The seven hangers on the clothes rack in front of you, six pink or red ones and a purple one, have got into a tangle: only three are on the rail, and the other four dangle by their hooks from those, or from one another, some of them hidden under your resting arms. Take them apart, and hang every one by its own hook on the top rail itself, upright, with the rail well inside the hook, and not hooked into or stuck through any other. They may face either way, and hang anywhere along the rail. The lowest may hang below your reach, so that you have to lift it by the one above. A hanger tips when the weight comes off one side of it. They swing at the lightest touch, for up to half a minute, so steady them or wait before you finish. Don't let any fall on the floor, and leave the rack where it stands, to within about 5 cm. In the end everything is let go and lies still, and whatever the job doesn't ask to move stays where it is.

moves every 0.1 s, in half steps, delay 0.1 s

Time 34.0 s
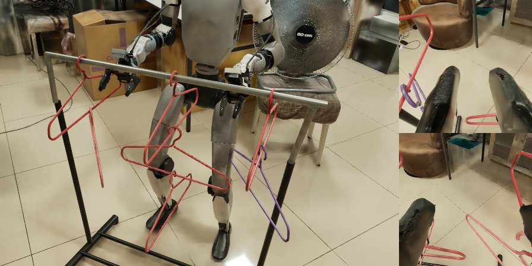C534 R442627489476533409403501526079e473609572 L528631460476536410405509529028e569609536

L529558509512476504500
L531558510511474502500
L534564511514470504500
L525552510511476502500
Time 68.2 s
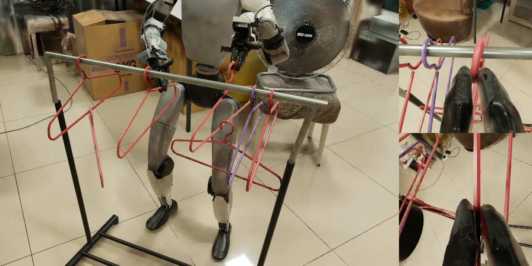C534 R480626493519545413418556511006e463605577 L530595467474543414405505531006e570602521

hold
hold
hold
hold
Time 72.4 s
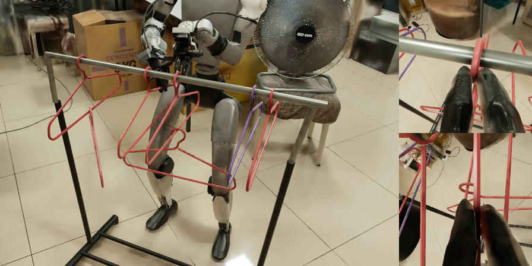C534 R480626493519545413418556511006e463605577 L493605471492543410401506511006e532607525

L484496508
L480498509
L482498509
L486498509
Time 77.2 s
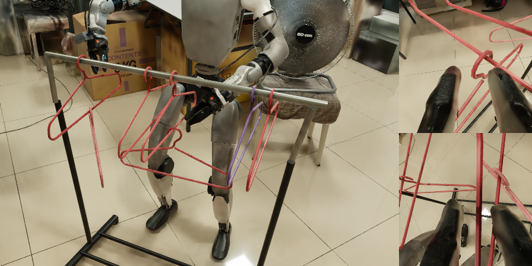C534 R427622514518567428413545519026e441578581 L499640469422549460463516592026e566601517

R485490501 L505518496502516495500
R485490501 L504514494502514495500
R489490498 L506514494502512495500
R493492498 L504506494501508497500
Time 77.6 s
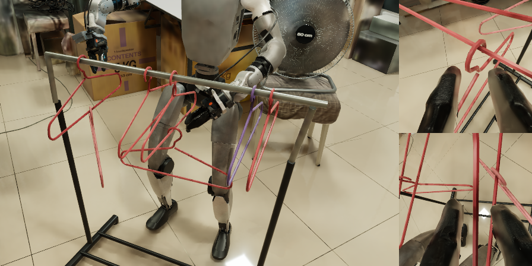C534 R426622514517567428412544520026e441578581 L498643470420553470474515595026e564600515

R496496499 L506506494501508497500
L504506494501508497500
L504504492
L506500492
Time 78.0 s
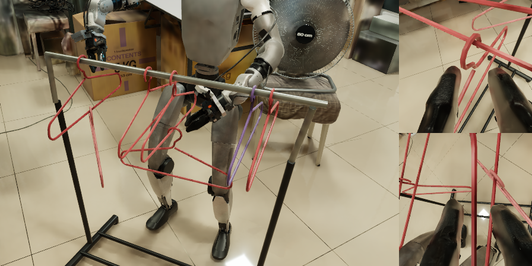C534 R425621514517567427412544520026e441578581 L498645470420555476480514597026e562600514

L507496491
L505492490
L505492490
L505494490
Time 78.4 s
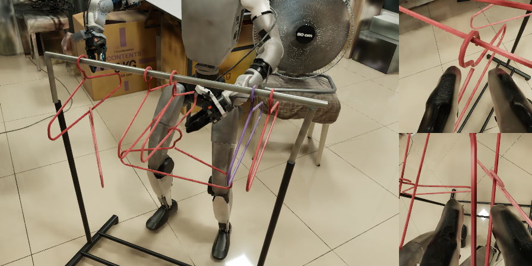C534 R425621514516567427412544520026e441578581 L498645470420555476481514597026e562600514

L505494490
L504494492
L501496496
hold
hold
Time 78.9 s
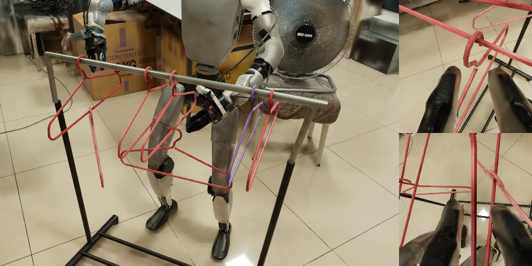C534 R425621514516567427412544520026e441578581 L499645469420554475480515597026e561600513

hold
L490508489
L479516478
L469524477
L473532484
L487526494501502496488
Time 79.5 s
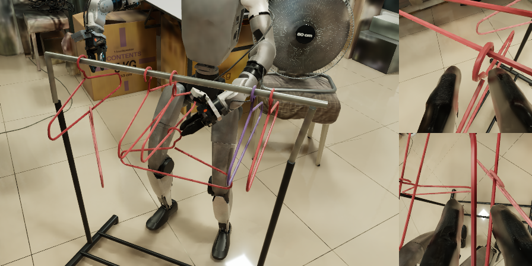C534 R425621514516567427412544520026e441578581 L493647465419553474479515597026e554600511

L499518498501502496488
L505510502499502496493
L498504505
L498502505
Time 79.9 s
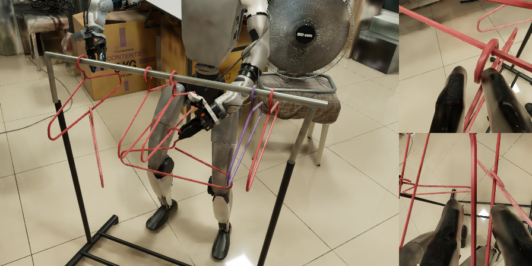C534 R425621514516567427412544520026e441578581 L493648465420554474479515597016e550600511

L499504504
L499504504499502498485
L501502502500500500485
L500502500500500500494
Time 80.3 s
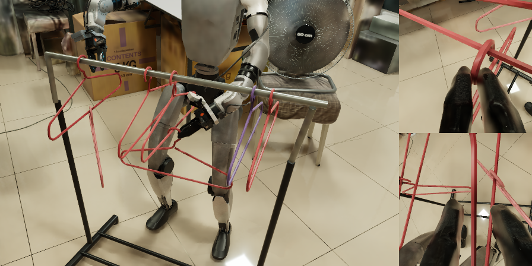C534 R425621514516567427412544520026e441578581 L493649465420554475480515597007e550600511

L500500500500500500494
L500502500500500500494
L498488507
L498476511502498499494
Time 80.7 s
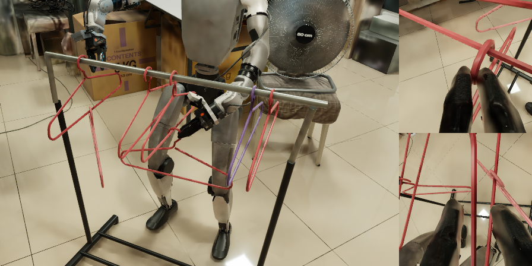C534 R425621514516567427412544520026e441578581 L493649465420555475480515597007e552600511

L495466517
L488460519501498504494
L495460517501494504494
L498460518501494504494
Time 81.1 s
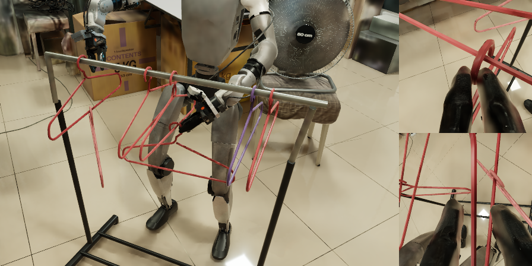C534 R425621514516567427412544520026e441578581 L493644468422556474479516597007e558600512

L507460513501494504494
L512462509500494506494
L520464502500492506494
L520466497500492506494
